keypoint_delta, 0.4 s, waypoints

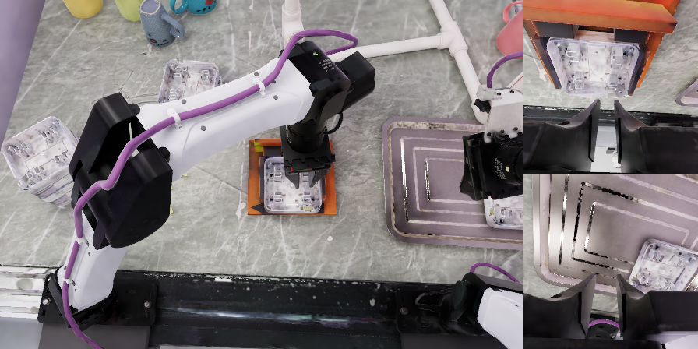R 346 615 202, -6 92 39, 98 -2 20, 30. L 59 626 216, 2 100 -3, 100 -1 9, 21. Camera 706, -2 94 34, 100 2 0

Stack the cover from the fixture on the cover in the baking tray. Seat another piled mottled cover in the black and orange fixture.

R378474496466502440435503495 L415449565474500540498499502
